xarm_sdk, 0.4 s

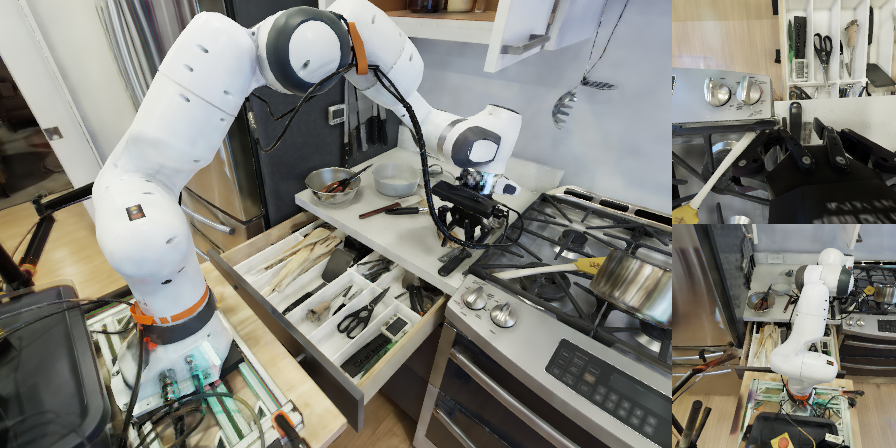R 607 -201 80, -21 0 -98, -2 100 0, 46. Camera -37 -506 632, 52 62 -58, 76 -65 -2
arm.set_servo_cartesian([607.3, -201.0, 80.2, 180.0, -12.3, -178.8])
arm.set_gripper_position(472)

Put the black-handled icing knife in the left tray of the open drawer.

arm.set_servo_cartesian([607.6, -199.8, 53.9, 179.7, -12.3, -177.8])
arm.set_gripper_position(474)
